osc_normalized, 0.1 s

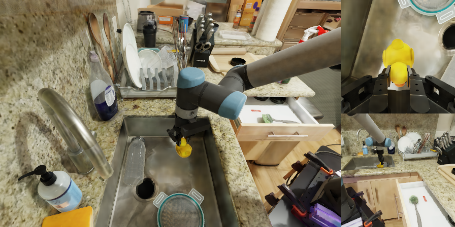R 499 317 155, -1 0 -100, 24 97 0, 24. Camera 212 617 678, 57 -46 -68, -60 -80 4

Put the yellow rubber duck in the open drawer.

[-0.006, -0.068, 0.094, -0.001, 0.003, -0.012, 1.00]
